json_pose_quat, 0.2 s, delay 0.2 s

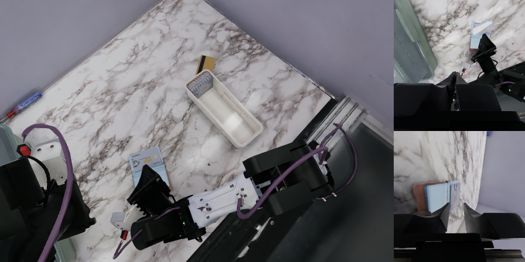R 321 29 42, 88 3 -47, 47 -13 87, 35. L 316 157 244, 37 -18 -91, -46 -89 -1, 0. Camera 149 3 752, 21 -22 -95, -72 -69 0
{"right": {"position": [0.321, 0.029, 0.042], "rotation": [0.331, 0.641, 0.568, 0.396], "gripper": 0.035}, "left": {"position": [0.316, 0.157, 0.244], "rotation": [0.045, 0.949, -0.233, 0.207], "gripper": 0.000}}

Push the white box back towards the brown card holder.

{"right": {"position": [0.324, 0.036, 0.077], "rotation": [0.333, 0.650, 0.533, 0.429], "gripper": 0.036}, "left": {"rotation": [0.045, 0.949, -0.233, 0.206]}}
